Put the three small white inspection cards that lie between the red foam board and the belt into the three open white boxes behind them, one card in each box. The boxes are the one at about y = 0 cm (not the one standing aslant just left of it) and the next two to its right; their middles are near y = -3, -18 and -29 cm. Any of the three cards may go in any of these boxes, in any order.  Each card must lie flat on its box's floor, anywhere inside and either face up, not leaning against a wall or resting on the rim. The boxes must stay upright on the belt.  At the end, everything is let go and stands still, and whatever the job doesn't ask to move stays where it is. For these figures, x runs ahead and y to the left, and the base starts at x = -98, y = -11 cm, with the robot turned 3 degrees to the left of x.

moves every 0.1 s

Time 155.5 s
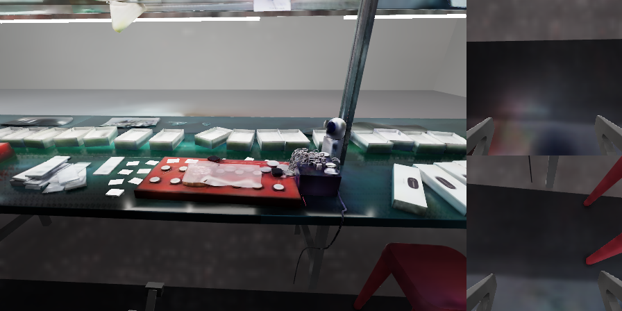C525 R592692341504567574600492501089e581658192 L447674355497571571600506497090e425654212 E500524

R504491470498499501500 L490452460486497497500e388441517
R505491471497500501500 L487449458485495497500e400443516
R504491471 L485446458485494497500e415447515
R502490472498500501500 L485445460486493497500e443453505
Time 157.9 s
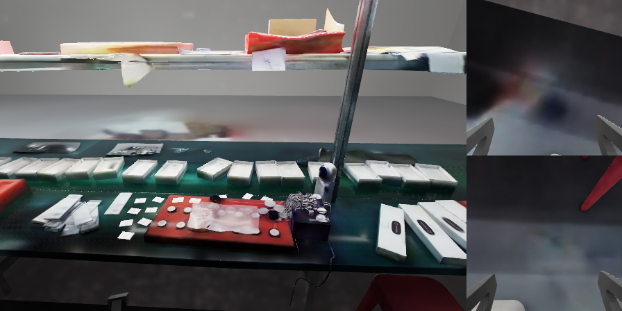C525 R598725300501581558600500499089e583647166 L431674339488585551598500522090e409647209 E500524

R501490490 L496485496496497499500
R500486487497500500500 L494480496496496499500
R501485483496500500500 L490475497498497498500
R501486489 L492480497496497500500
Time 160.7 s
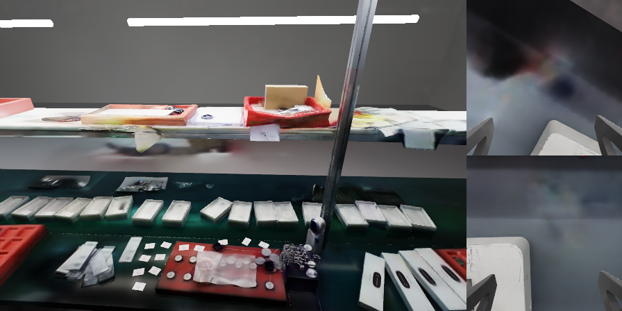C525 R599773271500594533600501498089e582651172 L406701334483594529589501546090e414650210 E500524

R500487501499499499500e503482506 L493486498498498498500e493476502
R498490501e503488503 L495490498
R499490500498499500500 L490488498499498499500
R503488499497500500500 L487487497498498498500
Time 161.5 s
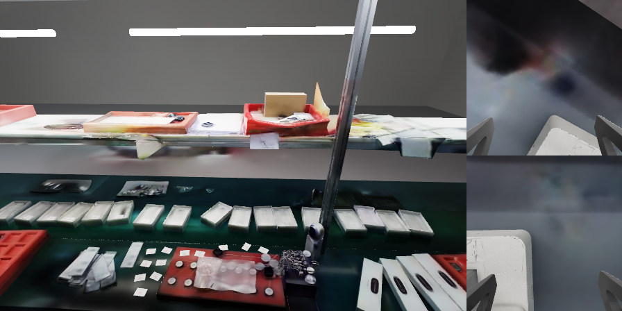C525 R598777269499596529600501498089e582652174 L402704333484595527588501548090e409648211 E500524

R501497503
R501497503
R501498503
R501498502
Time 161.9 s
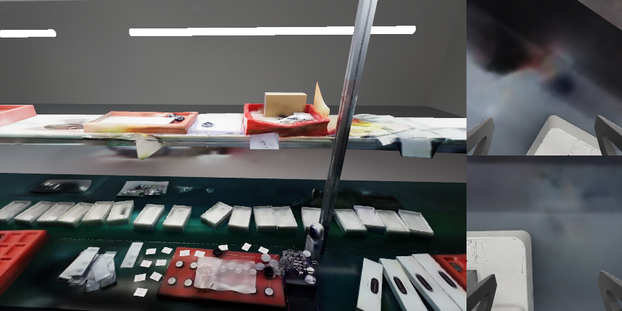C525 R598777270499596529600501498089e582652175 L402704334484595527588501548090e410648211 E500524

R501498501
R500498500
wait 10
L500498500
hold
L500498501
hold
hold
hold
hold
B505499497
B509497494
B514496493
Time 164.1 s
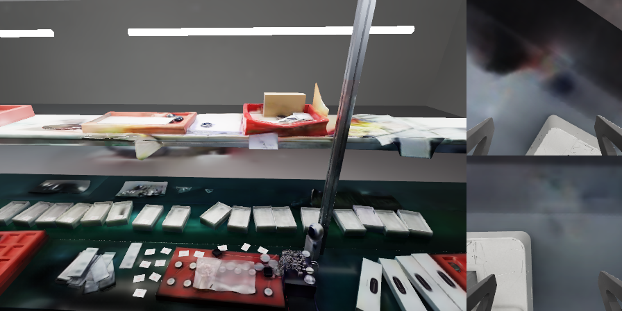C525 R598777270499596529600501498089e583652175 L402704333484595527587501548090e410648211 E500524

B517495492
B519494491
B519494491
B520494491
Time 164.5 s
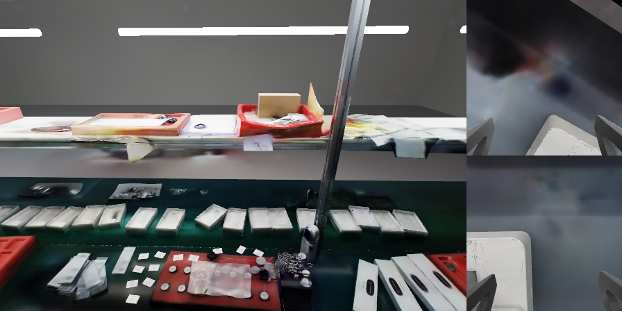C525 R598777270499596529600501498089e582652175 L402704333484595527587501548090e410648211 E500524

B520494491
B519494491
B519494491
B519494491
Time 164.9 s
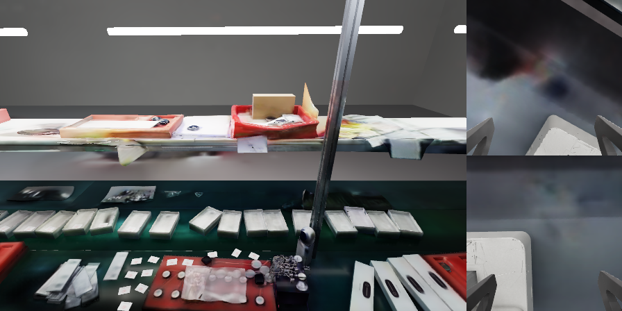C525 R598777270499596529600501498089e582652175 L402704333484595527587501548090e410648211 E500524

B519494491
B519494491
B520494491
B519494491
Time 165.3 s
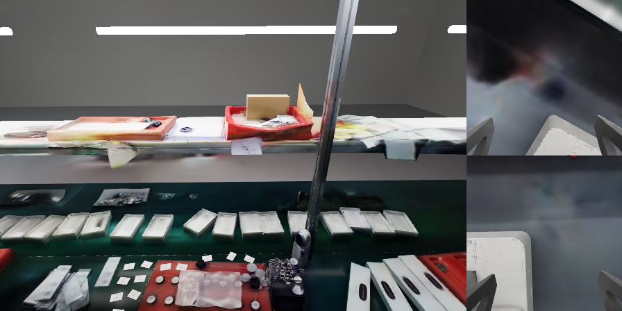C525 R598777270499596529600501498089e582652175 L402704333484595527587501548090e410648211 E500524

B520494491
B519494491
B519494491
B519494491
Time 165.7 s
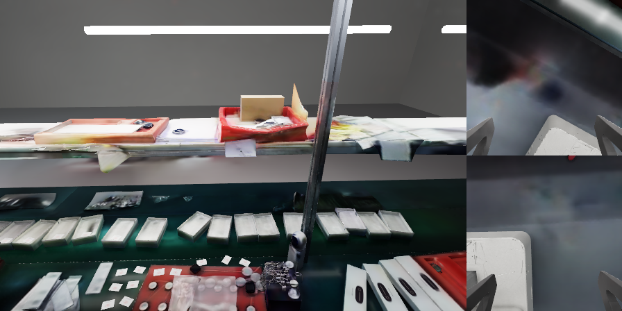C525 R598777270499596529600501498089e582652175 L402704333484595527587501548090e410648211 E500524

B520494491
B520494491
B520494491
B519494491
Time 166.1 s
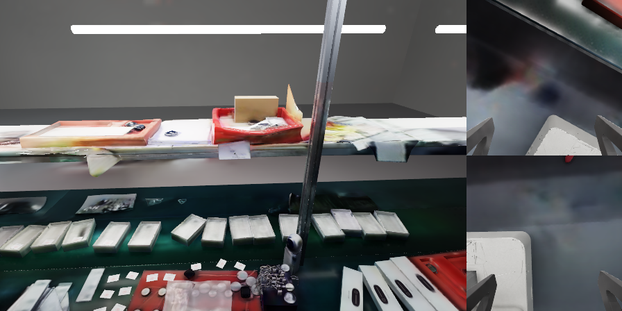C525 R598777270499596529600501498089e582652175 L402704333484595527587501548090e410648211 E500524

B519494491
B519494491
B519494491
B520494491
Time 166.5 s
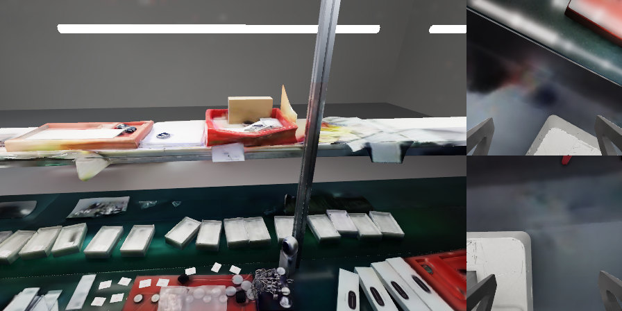C525 R598777270499596529600501498089e582652175 L402704333484595527587501548090e410648211 E500524

B520494491
B520494491
B519494491
B519494491
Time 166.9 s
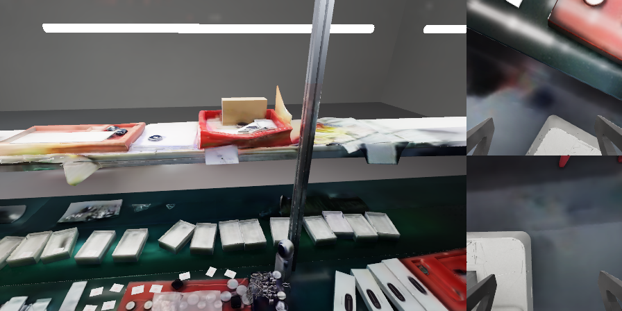C525 R598777270499596529600501498089e582652175 L402704333484595527587501548090e410648211 E500524

B519494491
B519494491
B520494491
B520494491
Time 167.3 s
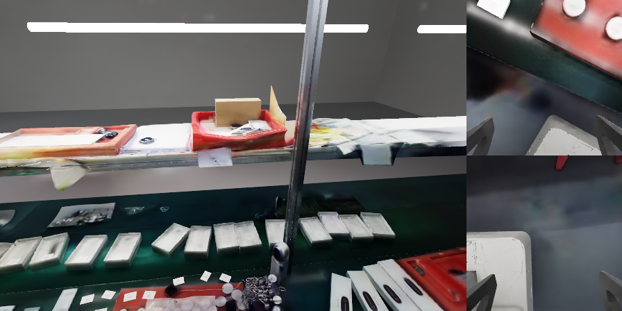C525 R598777270499596529600501498089e582652175 L402704333484595527587501548090e410648211 E500524

B520494491
B519494491
B519494491
B519494491
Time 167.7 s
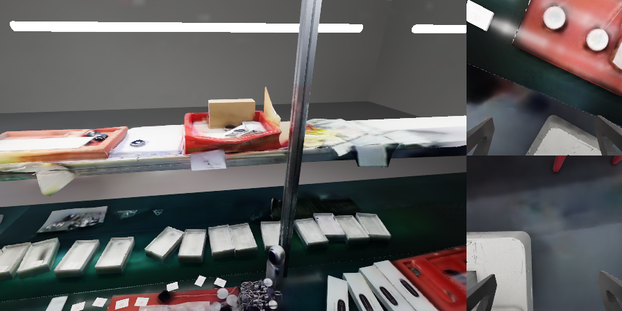C525 R598777270499596529600501498089e582652175 L402704333484595527587501548090e410648211 E500524

B519494491
B520494491
B520494491
B520495491
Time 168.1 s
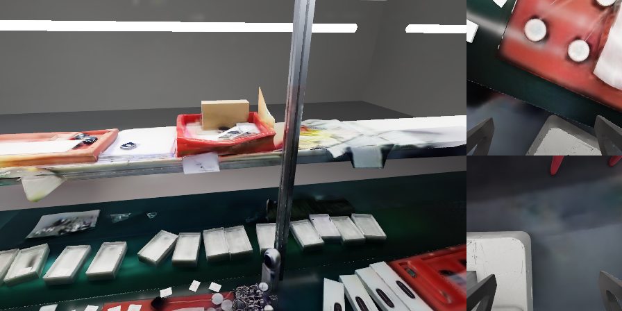C525 R598777270499596529600501498089e582652175 L402704333484595527587501548090e410648211 E500524

B519495491
B519495491
B519494491
B519494491
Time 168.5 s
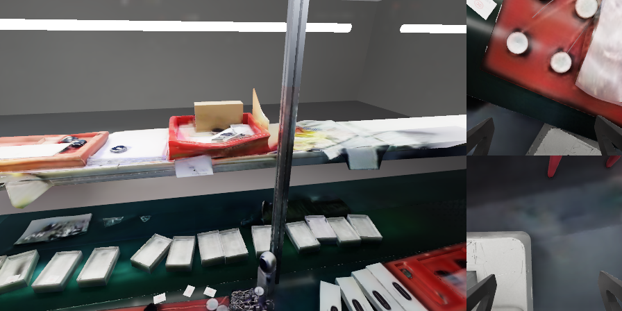C525 R598777270499596529600501498089e582652175 L402704333484595527587501548090e410648211 E500524

B520494491
B520494491
B520494491
B520494491
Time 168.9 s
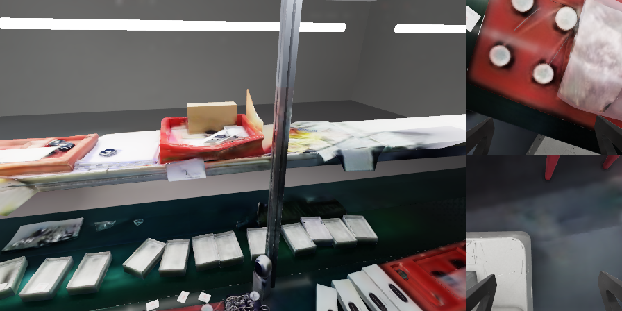C525 R598777270499596529600501498089e582652175 L402704333484595527587501548090e410648211 E500524

B519494491
B519494491
B519494491
B519494491
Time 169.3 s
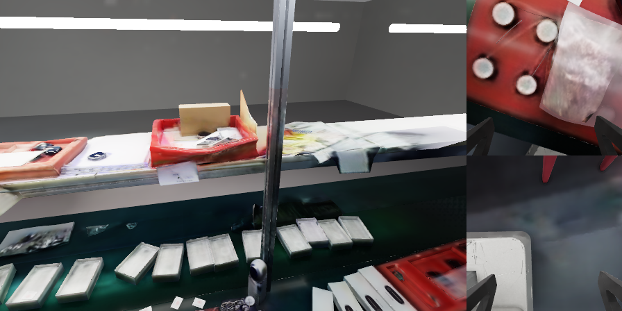C525 R598777270499596529600501498089e582652175 L402704333484595527587501548090e410648211 E500524

B520494491
B520495491
B520495491
B520495491
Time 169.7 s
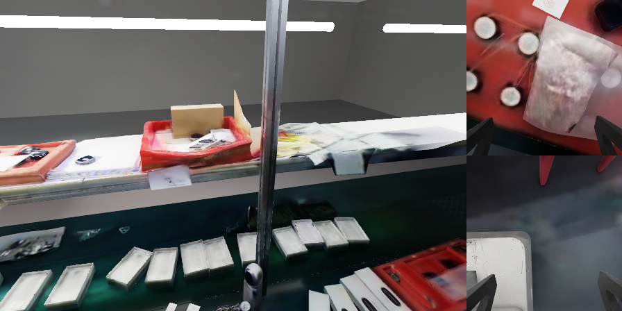C525 R598777270499596529600501498089e583652175 L402704333484595527587501548090e410648211 E500524

B519494491
B519494491
B519494491
B519494491
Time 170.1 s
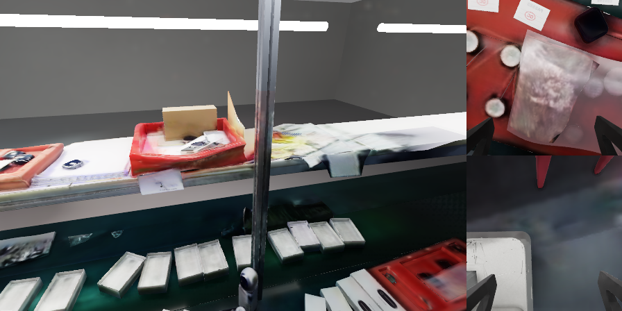C525 R598777270499596529600501498089e582652175 L402704333484595527587501548090e410648211 E500524

B520494492
B520494491
B520494491
B520494491
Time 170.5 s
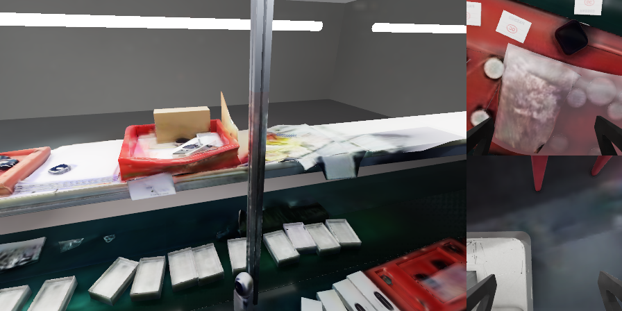C525 R598777270499596529600501498089e582652175 L402704333484595527587501548090e410648211 E500524

B519495491
B519495491
B519495491
B519494491
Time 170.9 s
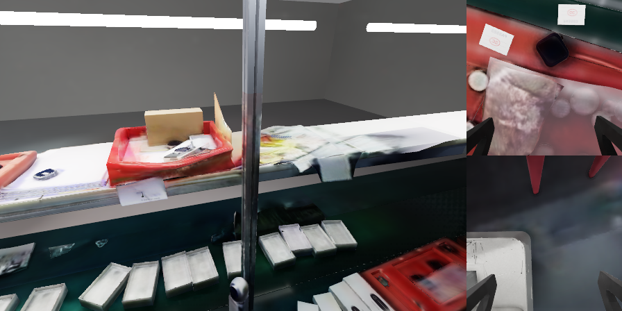C525 R598777270499596529600501498089e582652175 L402704333484595527587501548090e410648211 E500524

B520494491
B520494491
B520494491
B520494491
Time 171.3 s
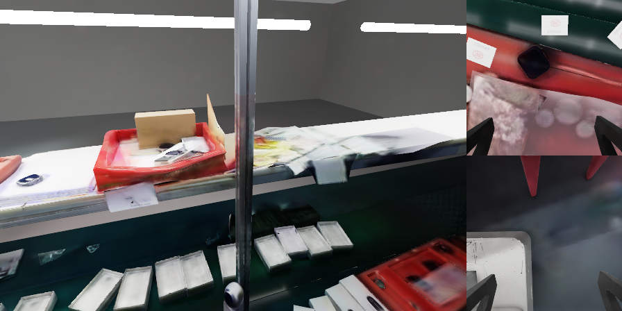C525 R598777270499596529600501498089e582652175 L402704333484595527587501548090e410648211 E500524

B519495491
B519495491
B519495491
B519494491
